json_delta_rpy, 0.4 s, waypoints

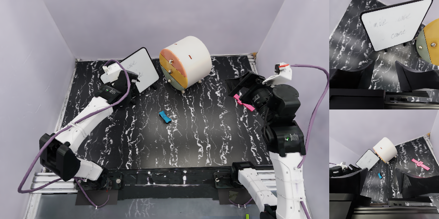R 245 -247 398, 97 17 -16, 7 -88 -47, 87. L 347 194 211, 76 24 -60, 40 -90 15, 68. Camera -187 11 955, 51 0 -86, -1 -100 -1

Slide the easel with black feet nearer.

{"right": {"position": {"x": 0.0, "y": 0.0, "z": 0.1}}, "left": {"position": {"x": 25.3, "y": -19.4, "z": -76.9}, "rotation": {"roll": 2.4, "pitch": 6.3, "yaw": 12.1}, "grip": 0.71}}
